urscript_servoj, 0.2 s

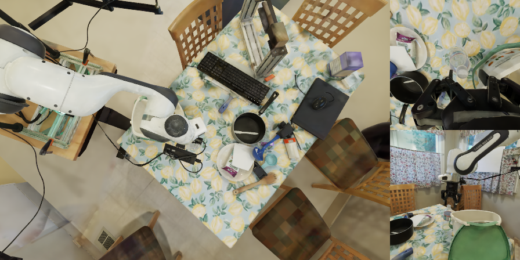R joints -5 35 7 -95 -5 135 -84, 706 13 219, 9 1 -100, -100 -1 -9, 61. Camera 760 -58 1086, -5 14 -99, 94 33 0
servoj([-0.0888, 0.6103, 0.1223, -1.6557, -0.0915, 2.3547, -1.4675])
rq_move(69)

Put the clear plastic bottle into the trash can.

servoj([-0.0862, 0.6245, 0.1183, -1.6548, -0.0981, 2.3905, -1.4649])
rq_move(71)
